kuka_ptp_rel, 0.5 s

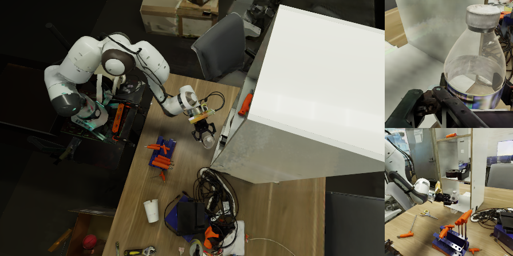R joints 42 54 -29 -103 -85 138 -24, 700 26 155, 63 -69 -36, -76 -65 -8, 56. Camera 681 -255 1271, -8 29 -95, 96 27 0

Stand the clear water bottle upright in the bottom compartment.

PTP_REL {A1 -4.87, A2 5.31, A3 -1.61, A4 8.63, A5 -6.52, A6 4.56, A7 -1.72}
GRIP(15.6)
